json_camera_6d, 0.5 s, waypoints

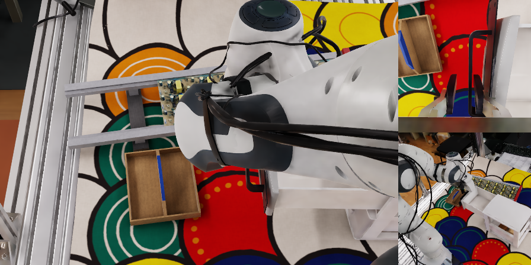R 72 37 846, -3 53 85, 100 2 2, 22. Camera 892, 2 -54 -84
{"arm": {"position": [0.072, 0.037, 0.846], "rotation": [0.004, -0.846, 0.534, 1.000, 0.018, 0.020], "gripper": 0.022}}

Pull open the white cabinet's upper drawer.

{"arm": {"position": [0.061, 0.037, 0.846], "rotation": [0.004, -0.845, 0.535, 1.000, 0.017, 0.019], "gripper": 0.022}}
